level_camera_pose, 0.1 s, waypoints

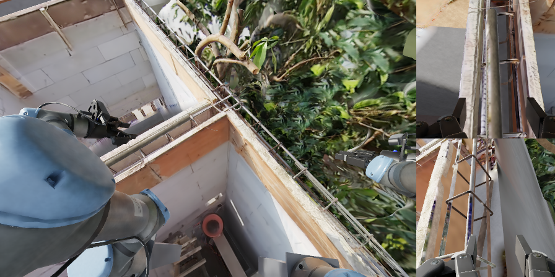R 467 689 306, -67 57 47, 74 49 47, 41. L -349 623 404, 52 77 37, 58 0 -81, 61. Camera 745, -5 87 50, 100 6 0
R617672327433557547574549547041 L413656351552577537558500419061

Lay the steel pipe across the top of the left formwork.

R617672327433557547574548547041 L413664351552577537559500419061
